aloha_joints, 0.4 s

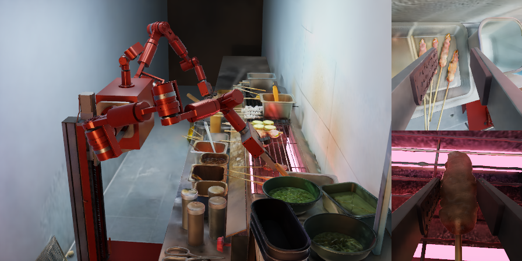R joints 20 69 -12 -74 78 65 54, 611 -267 250, 65 4 -76, 6 -100 0, 35. L joints 111 -54 -48 -103 -30 -42 -101, 341 541 193, 37 -32 -87, -13 -95 30, 33. Camera 477 -1712 904, -10 93 -34, 99 11 0
[1.933, -0.936, -0.845, -1.804, -0.518, -0.736, -1.762, 0.35, 0.351, 1.200, -0.208, -1.284, 1.354, 1.130, 0.942, 0.37]

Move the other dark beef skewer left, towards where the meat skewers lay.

[1.930, -0.936, -0.851, -1.805, -0.521, -0.734, -1.760, 0.34, 0.383, 1.226, -0.187, -1.251, 1.386, 1.170, 0.920, 0.32]
